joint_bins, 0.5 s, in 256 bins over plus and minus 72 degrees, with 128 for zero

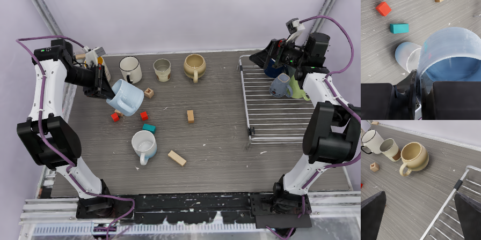R joints -12 98 73 7 -52 7, 478 -266 254, 74 65 -19, 56 -74 -37, 89. L joints 10 101 101 -80 41 15, 328 258 241, 24 -63 -74, -22 -78 59, 6. Camera -178 0 942, 50 3 -87, -1 -100 -5

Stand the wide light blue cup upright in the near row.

123 154 175 82 134 88 255 133 120 115 132 121 156 0
